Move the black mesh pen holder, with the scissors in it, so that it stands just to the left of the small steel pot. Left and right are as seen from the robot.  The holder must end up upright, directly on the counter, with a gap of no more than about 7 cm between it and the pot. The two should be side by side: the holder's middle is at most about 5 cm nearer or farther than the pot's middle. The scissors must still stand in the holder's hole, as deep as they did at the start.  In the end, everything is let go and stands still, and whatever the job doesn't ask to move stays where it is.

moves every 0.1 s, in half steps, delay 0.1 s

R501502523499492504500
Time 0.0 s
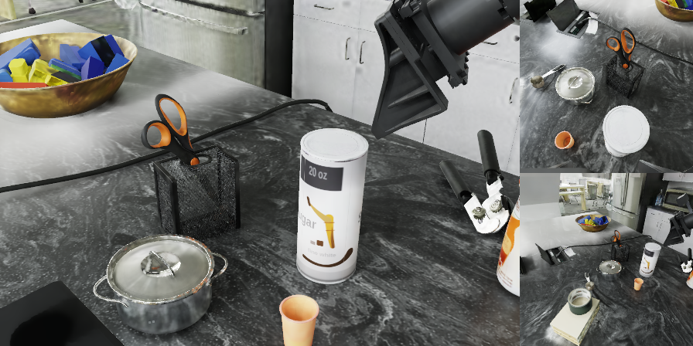C530 R531564388427564524532501595073

R501504545501486506500
R502506578502472509500
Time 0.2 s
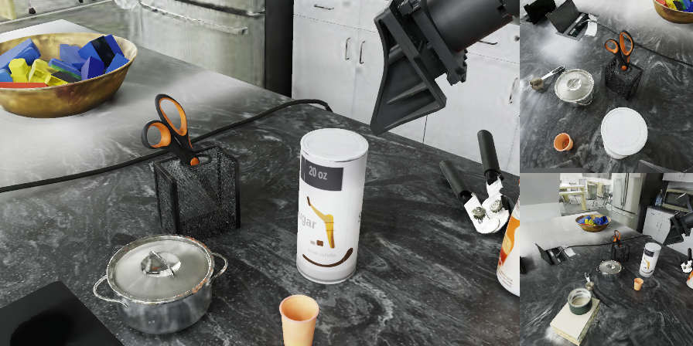C530 R531563391426562525532501595073

R504512591502456511500
R492516598500446510500
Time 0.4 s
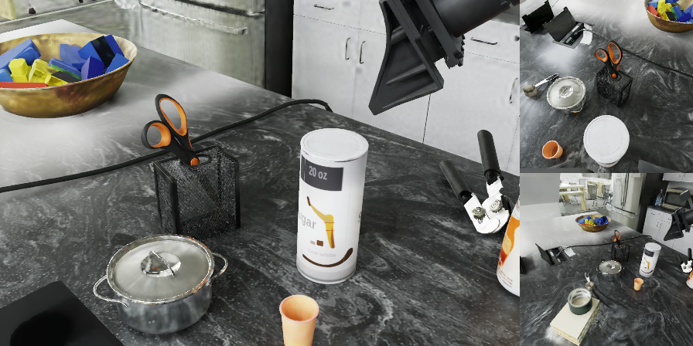C530 R532561400423559524530501595073

R477512593500438512500
R454512584503434517500
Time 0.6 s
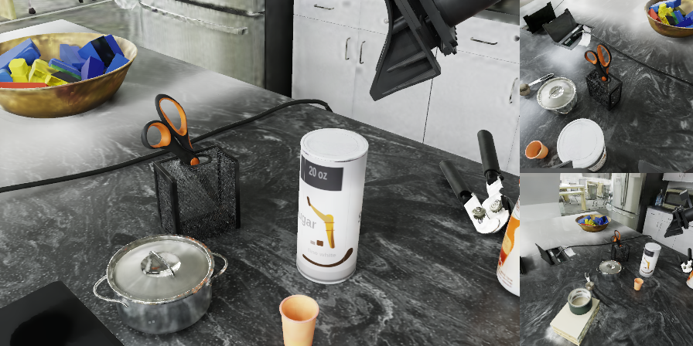C530 R533562411420558517523502597073

R443514578502432521500
R426536562502434521500
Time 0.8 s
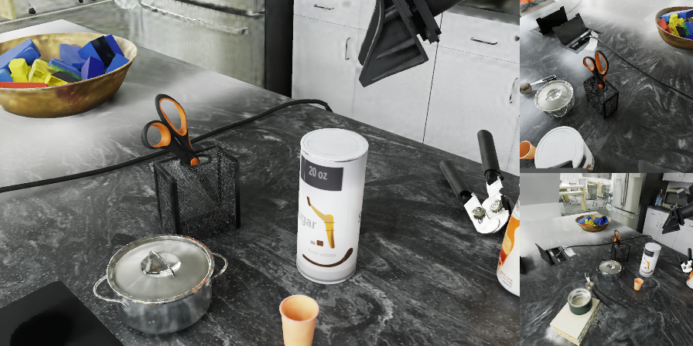C530 R529562420416554507509502600073

R416552552501438523500
R410570532501442523500
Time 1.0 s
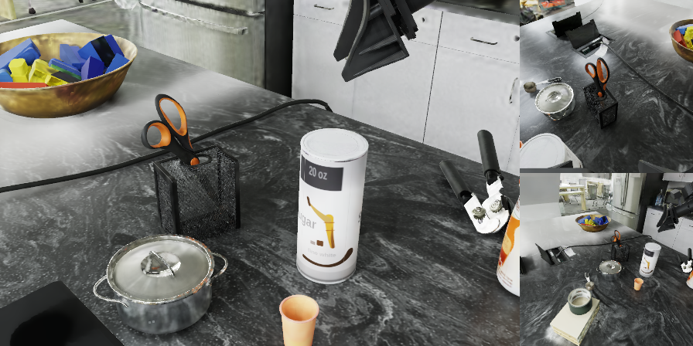C530 R523565427414550494495502600073

R407576526501444523500
R410584512499446522500
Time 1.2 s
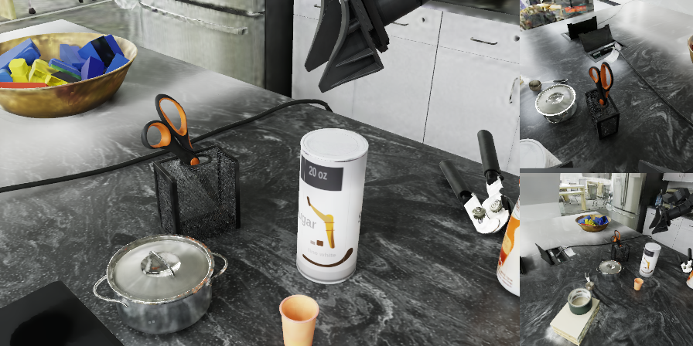C530 R516570431413546483481501598073

R407590503501448523500
R422584492500454520500
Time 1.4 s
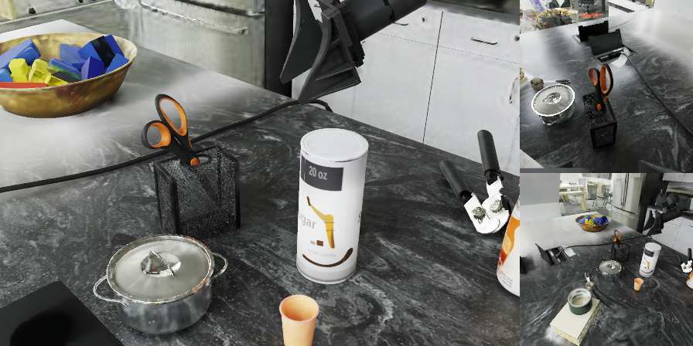C530 R509576434413541473470499595073

R430576483500458518500
R449554481499466514500
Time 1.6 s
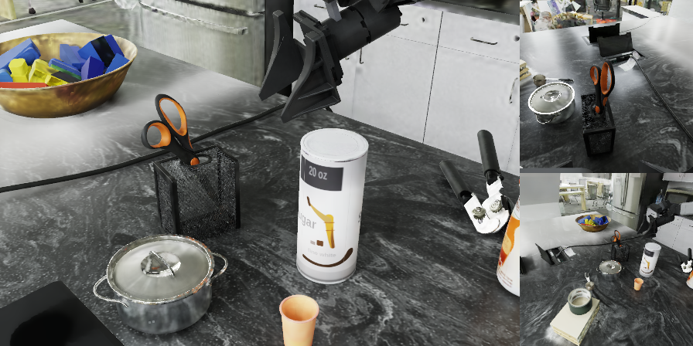C530 R503583435415538464460497592073

R461542484500474512500
R477532485498484508500
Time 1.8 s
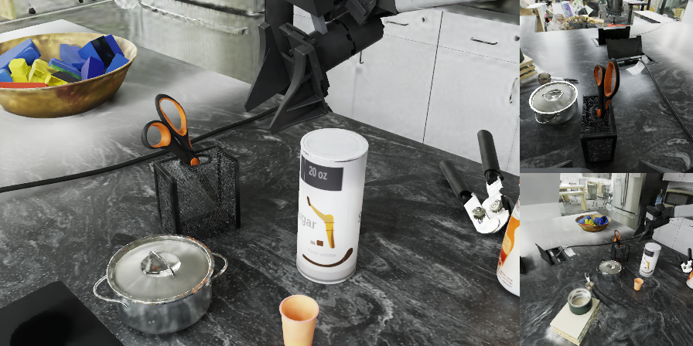C530 R499585434416535458454496588073

R487528485497488504500
R493528486496492501500
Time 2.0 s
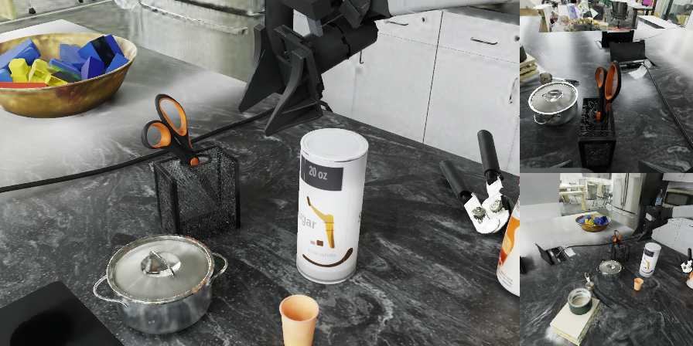C530 R497586434417534456451493587073

R492530488494494499500
R494532489494494499500
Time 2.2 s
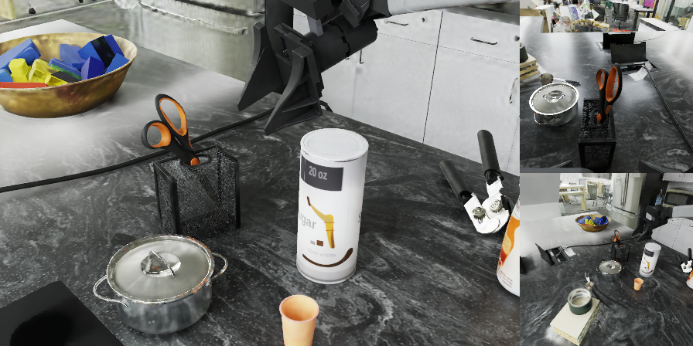C530 R497585434417533455450492587073

R494532489494494499500
R496528491495496497500
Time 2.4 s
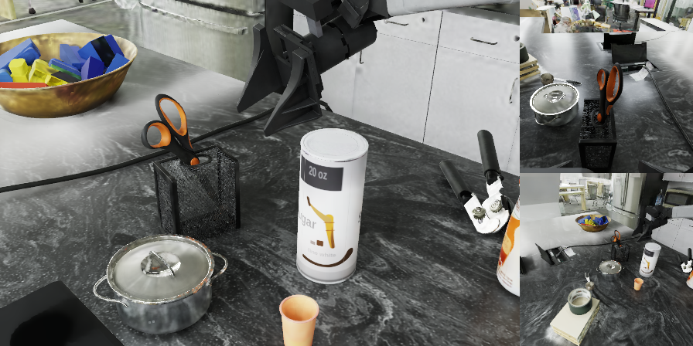C530 R497586434417533454450493586073

R497518493
R499506496
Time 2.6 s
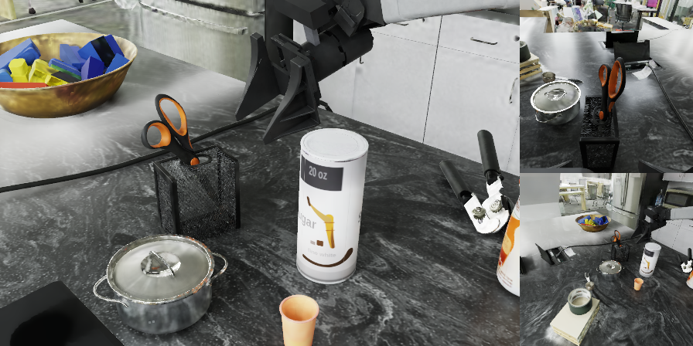C530 R496589433418533453449495586073

hold
hold
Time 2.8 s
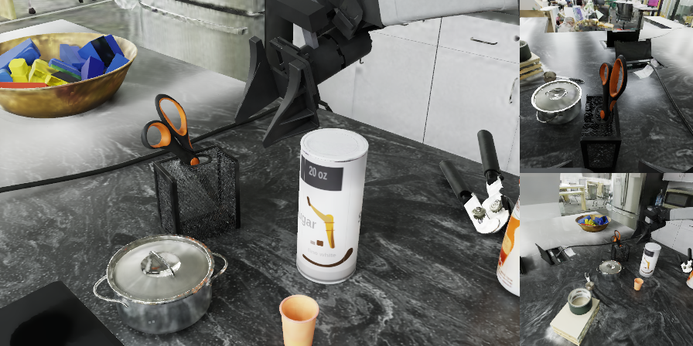C530 R496589433418533453448495585073

hold
R477490483
R452484466500498500500
R430486445498496498500
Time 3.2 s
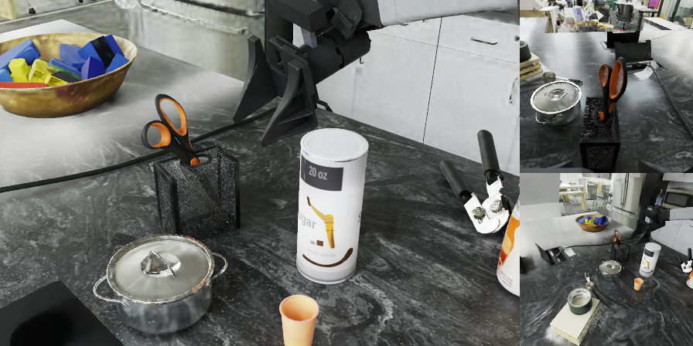C530 R494589432418532452448494585073

R420494434
R433506451497502493500
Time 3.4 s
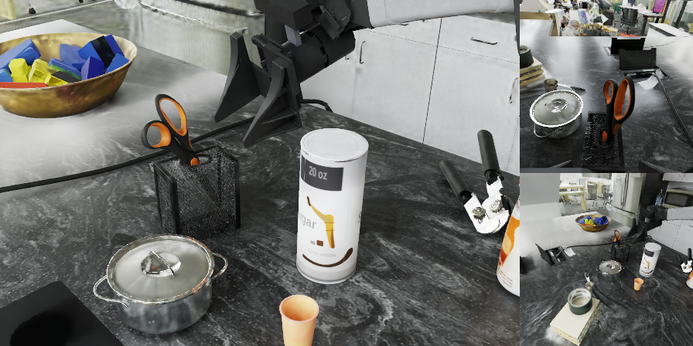C530 R488586426419531449445491583073

R450518467494508489500
R475522493494510489500
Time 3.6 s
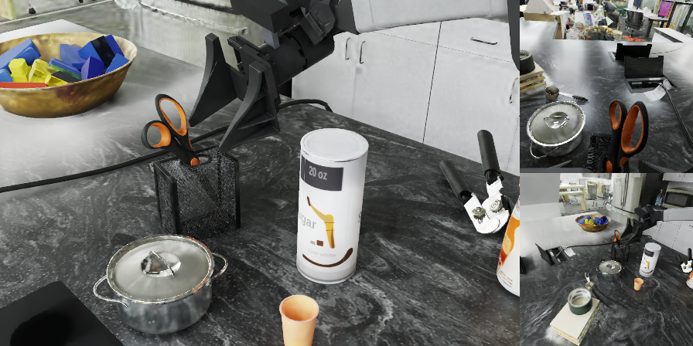C530 R481585419421530447442491581073

R492518509496512491500
R499516516497510493500
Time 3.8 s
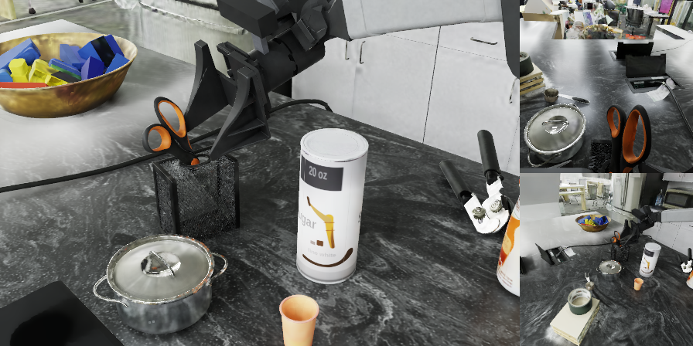C530 R479586418421531448443493582073

R501518515497508493500
R501528513496508491500
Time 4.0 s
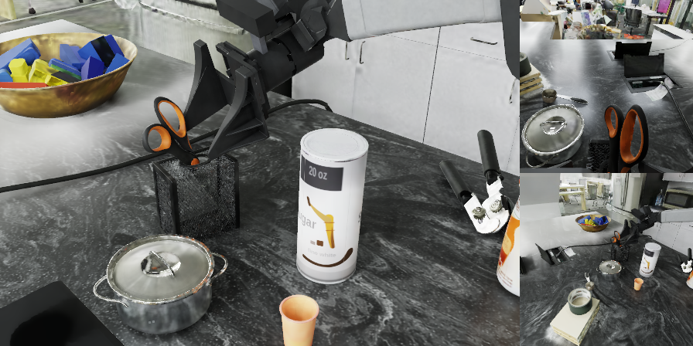C530 R479586418420531448444493582073

R501534513496508491500
R501542513496506489500
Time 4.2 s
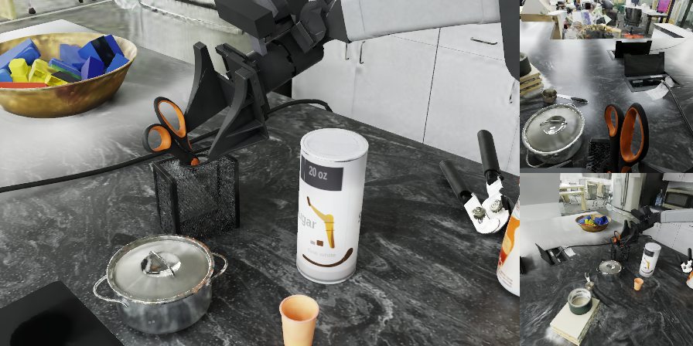C530 R479587418420531448444494583073

R501546515496506489500
R501548515496506489500
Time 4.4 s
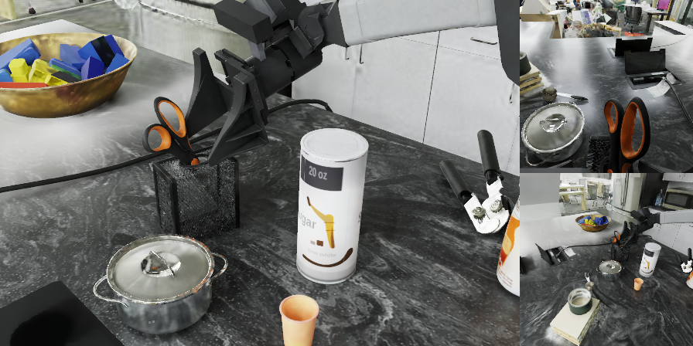C530 R479590419421532448444496583073

R501546513496506489500
R501536513498506491500
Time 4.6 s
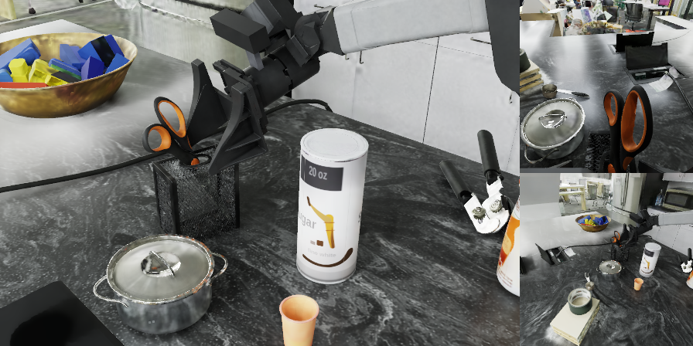C530 R479593419422533447444499583073

R501528513499506494500
R501520513501506494500
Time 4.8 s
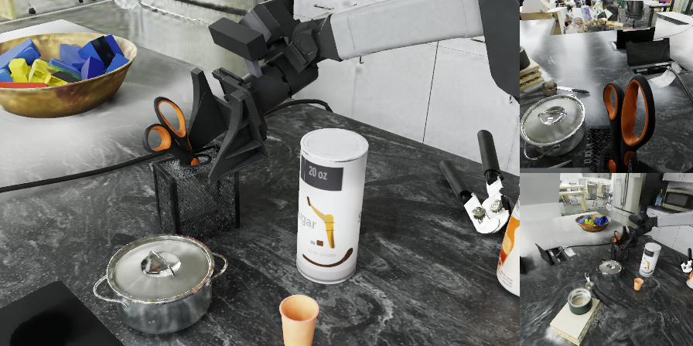C530 R479596418422533447444501583073

R501514513501506496500
R501514513501506496500
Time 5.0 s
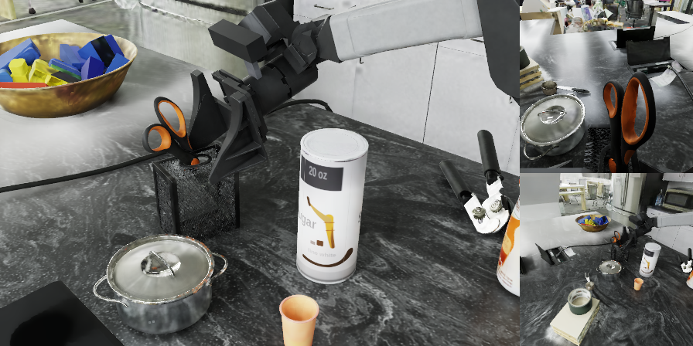C530 R479596419422533447444501583073

R501514513501506496500
R501514513501506496500
R501514513501506496500
R504514511499506496500
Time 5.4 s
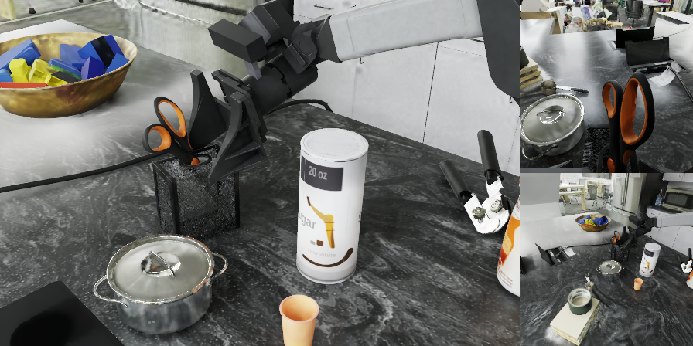C530 R479596419422534447444500583073

R505514507499504496500
R505512503
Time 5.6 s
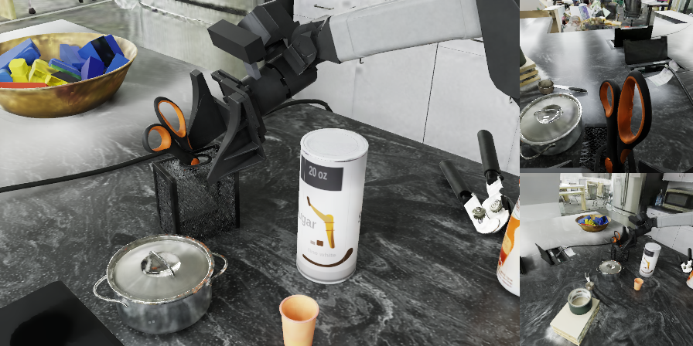C530 R478596419422534448445500584073

R504510499
R505508497
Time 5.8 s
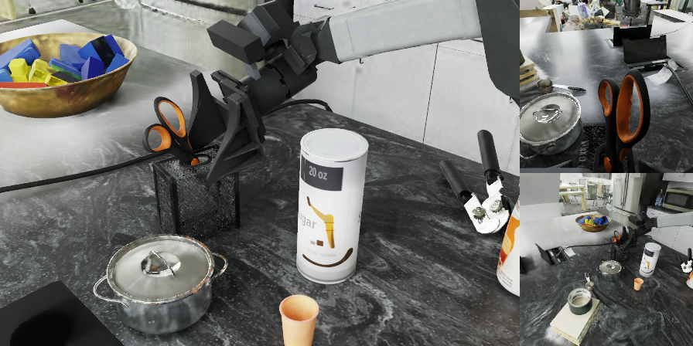C530 R478597420421535449445500584073

R505508497
R505506497
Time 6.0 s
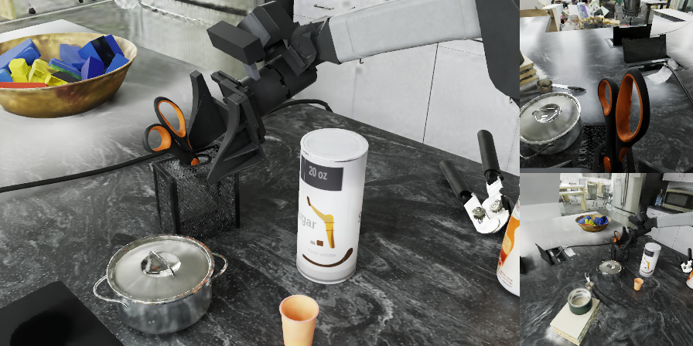C530 R478597420421535449446501584073

R503504496
hold
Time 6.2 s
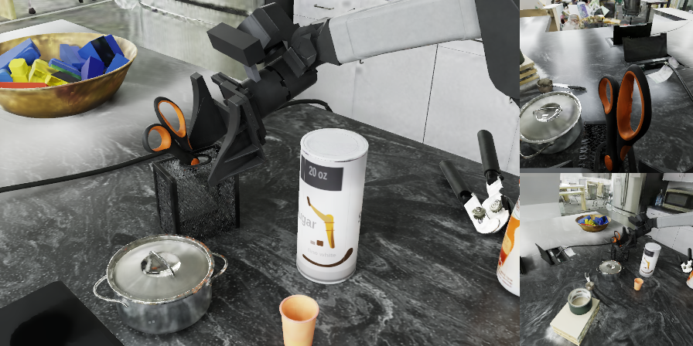C530 R479598420422535449446501584073

hold
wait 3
R500500500500500500470
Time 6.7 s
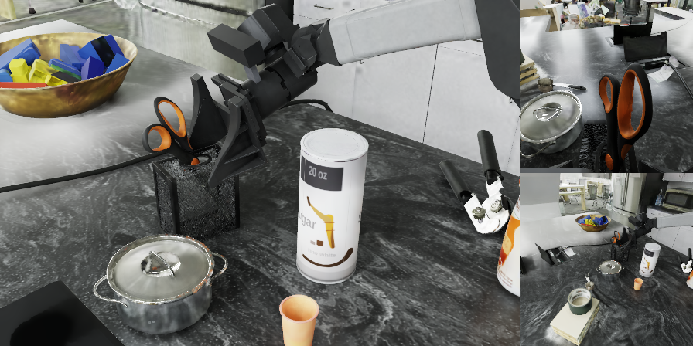C530 R479598419422535449446501584073

R500498500500500500470
R500498500500500500485
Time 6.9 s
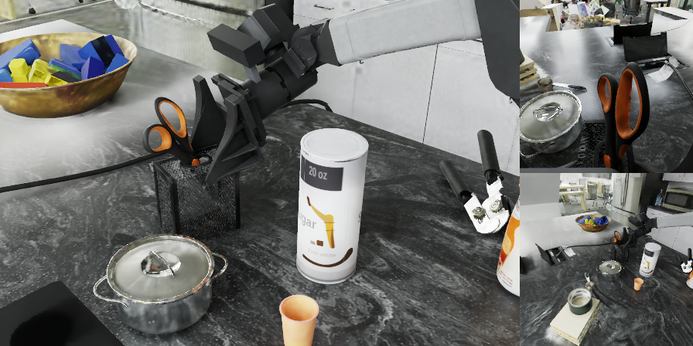C530 R479598419422535449446502584057

R500498500500500500488
R500498500500500500488
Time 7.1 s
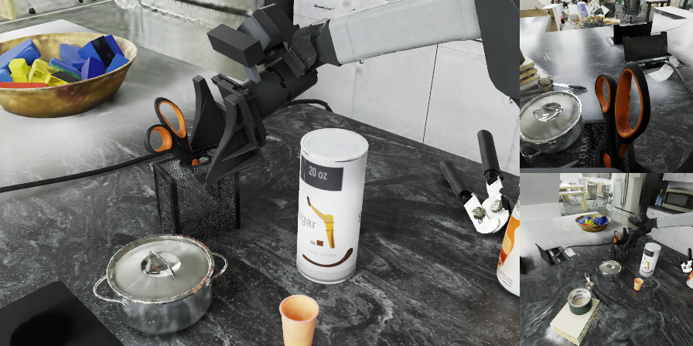C530 R479598419422535449446502584056

R500498500500500500488
R500480500
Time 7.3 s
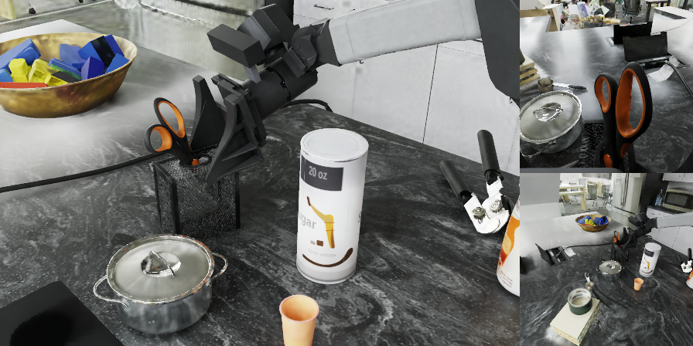C530 R479598419422535449446502584056

R502464500
R504428501
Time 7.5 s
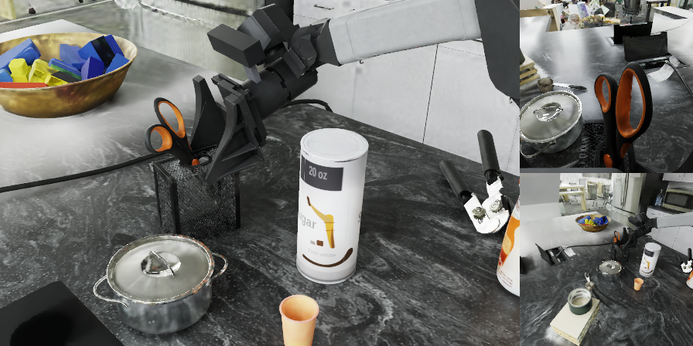C530 R479598419422536448446503584056

R504394501
R504356503506500509490
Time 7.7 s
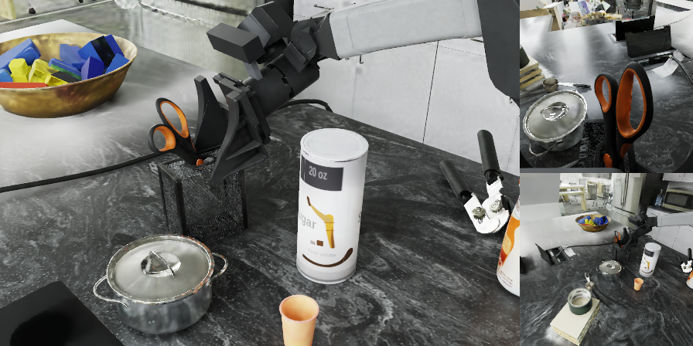C530 R481597418424538447446509584056

R504324503512498519490
R512312490514496523490
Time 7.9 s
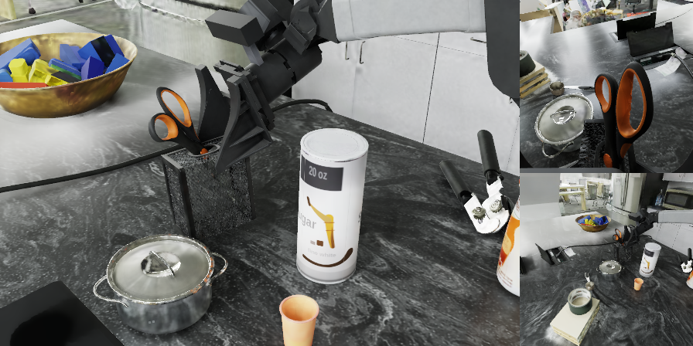C530 R483591417425540447447512584056

R523310476514496523490
R522320443514494523490
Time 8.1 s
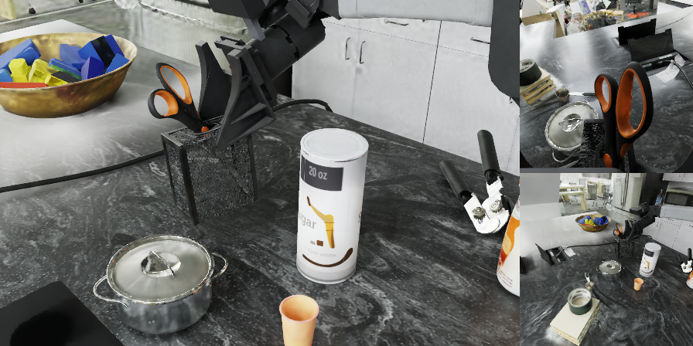C530 R484584416426540446447514584056

R518318416517494528490
R506346385515492528490
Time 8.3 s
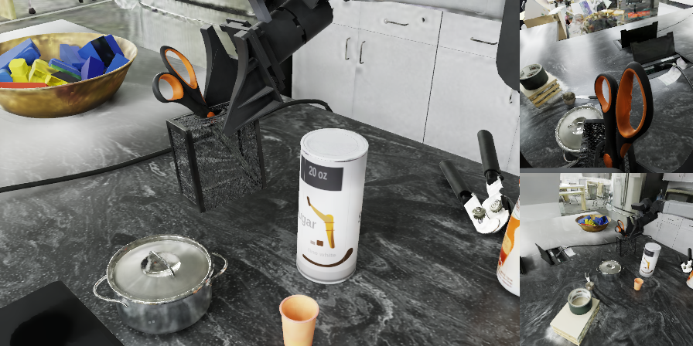C530 R486576414425540447447512584056

R496386354508488520490
R486434344502484511490
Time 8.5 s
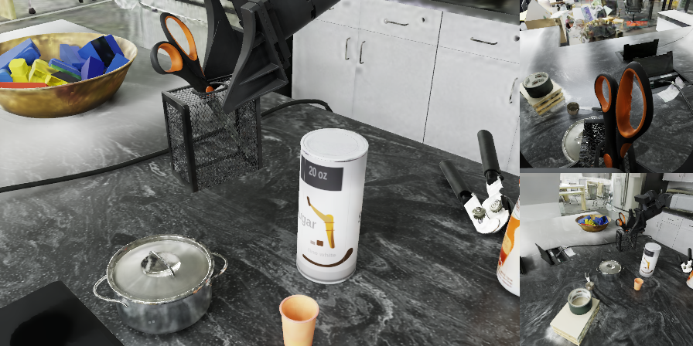C530 R485567406424538448445504583056

R480468353499486504490
R474480370501484504490
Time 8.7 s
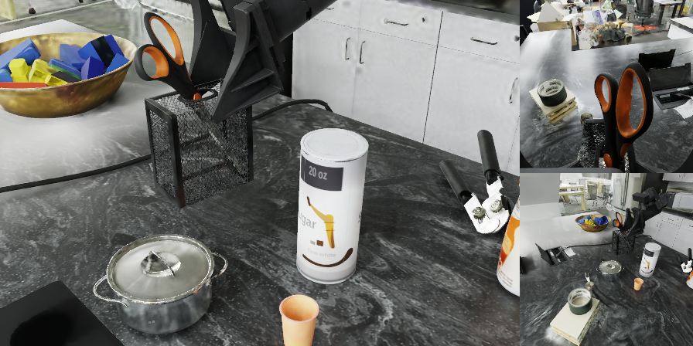C530 R483566392427537443440504580056

R474474378503484507490
R470466381503478513490
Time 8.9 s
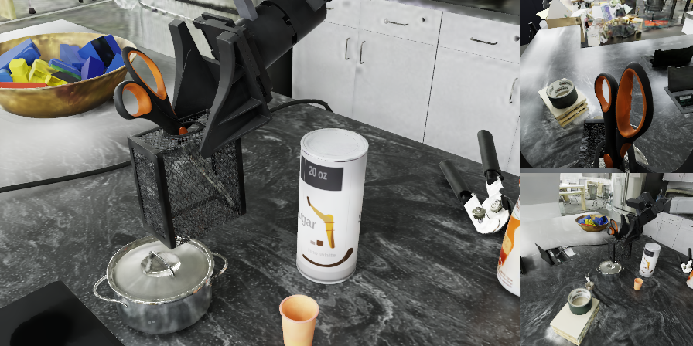C530 R480569381431539439436507577056

R466476379501472513490
R464492378500466512490
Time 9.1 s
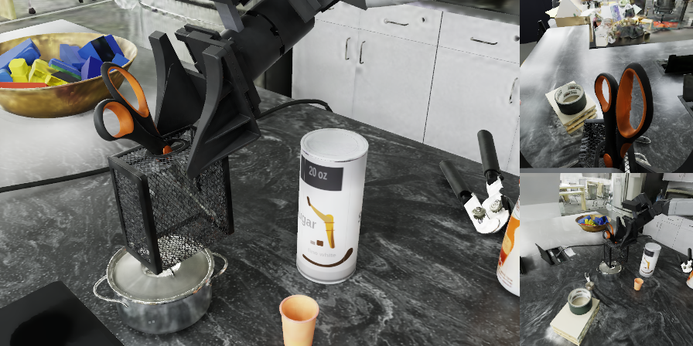C530 R478569372434539435432505573056

R455506382500462512490
R462510400500464512490
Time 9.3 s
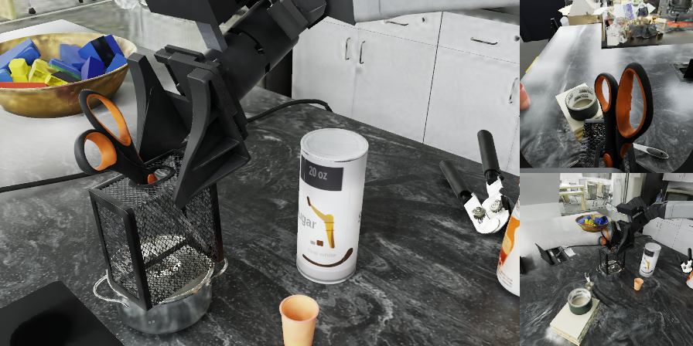C530 R475573362440539430426507567056

R470502420500466518490
R480488449499474522490
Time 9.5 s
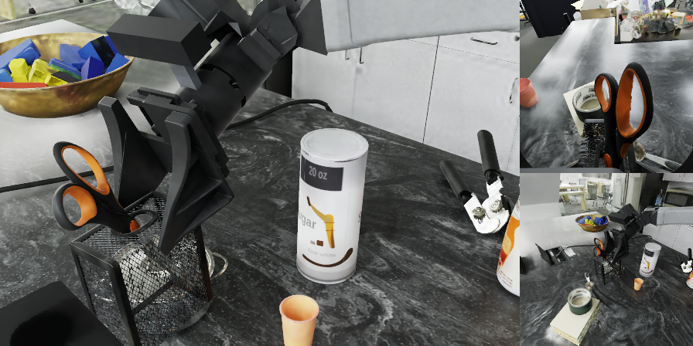C530 R473579354448541425421510561056

R484478468499482522490
R488468481499486522490
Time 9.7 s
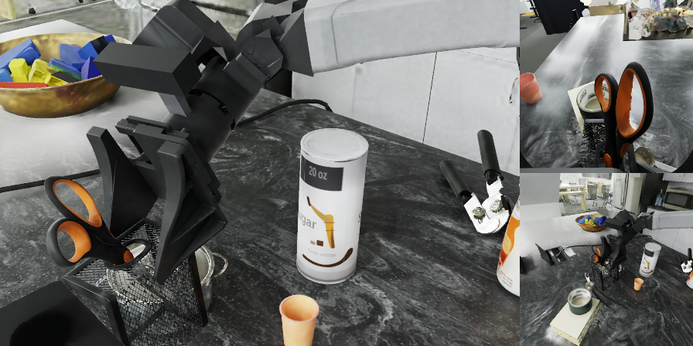C530 R472583350451541423418509557056

R489470483498490520490
R493470482496490518490
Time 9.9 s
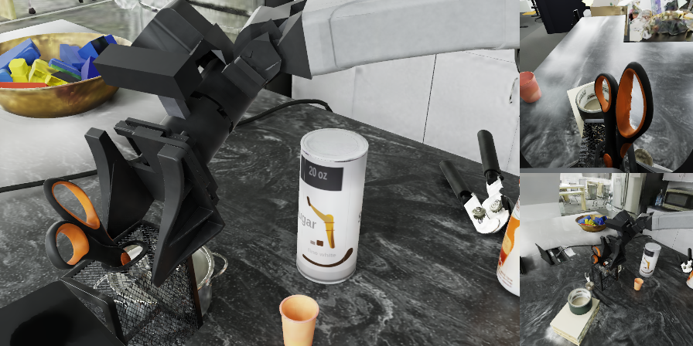C530 R471583350451540423418507556056

R497474483495490513490
R502474482496490509490
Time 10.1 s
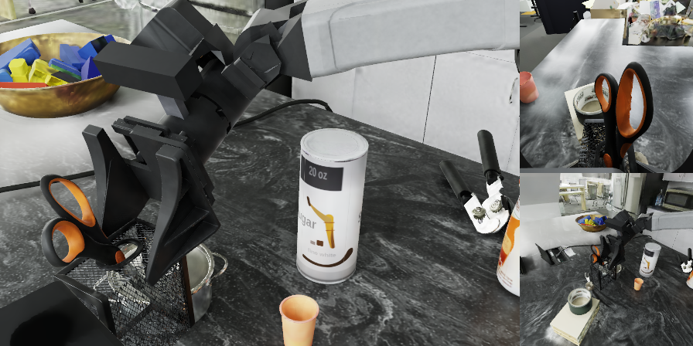C530 R470583350450539423417505556056

R502470482496490511490
R499470484498492512490
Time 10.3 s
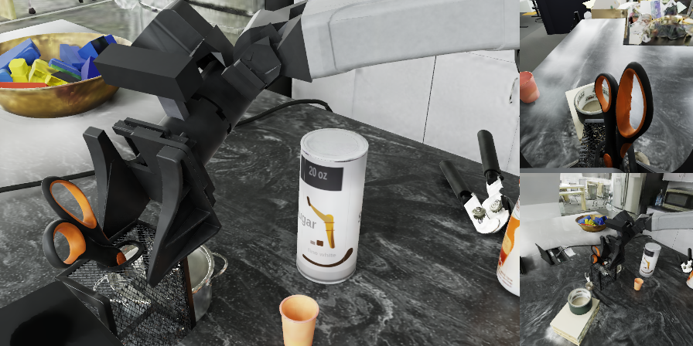C530 R471583350450539422417505556056

R499472484498492510490
R499474485498492510490
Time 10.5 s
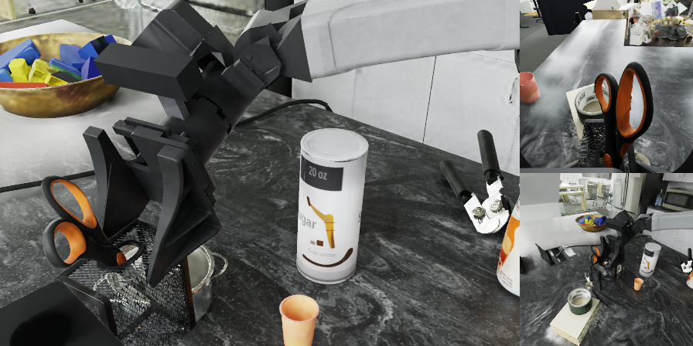C530 R471583350451538422417505555056

R500474490498494508490
R499478494498498508490
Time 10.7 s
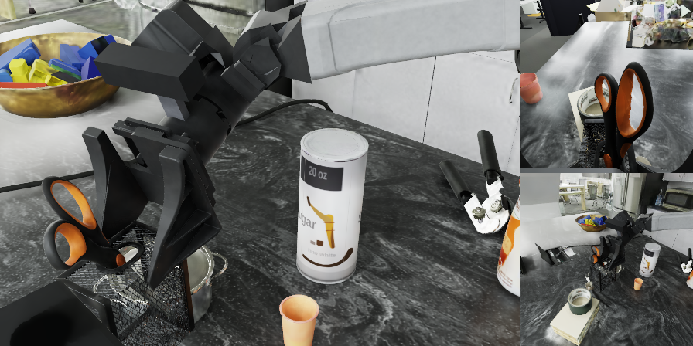C530 R471582349452537420415504553056

R496480499501500506490
R500484500
